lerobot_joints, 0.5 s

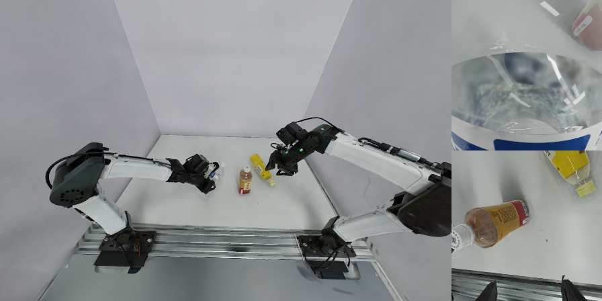R joints 38 79 76 -66 -7 52, 226 -193 215, 21 32 -92, -16 -92 -36, 52. L joints -53 92 52 -16 -2 -9, 242 94 82, 36 -41 -83, -70 -72 5, 58. Camera -174 13 676, 75 0 -66, 2 -100 1
{"right_j1.pos": 38.5, "right_j2.pos": 78.5, "right_j3.pos": 75.9, "right_j4.pos": -65.6, "right_j5.pos": -7.0, "right_j6.pos": 51.5, "right_grip.pos": 51, "left_j1.pos": -52.7, "left_j2.pos": 92.0, "left_j3.pos": 51.7, "left_j4.pos": -16.3, "left_j5.pos": -2.0, "left_j6.pos": -9.0, "left_grip.pos": 57}

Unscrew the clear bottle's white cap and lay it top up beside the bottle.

{"right_j1.pos": 46.2, "right_j2.pos": 90.2, "right_j3.pos": 91.1, "right_j4.pos": -70.2, "right_j5.pos": -9.5, "right_j6.pos": 54.9, "right_grip.pos": 51, "left_j1.pos": -53.2, "left_j2.pos": 91.1, "left_j3.pos": 42.7, "left_j4.pos": 11.7, "left_j5.pos": -5.0, "left_j6.pos": 0.9, "left_grip.pos": 17}
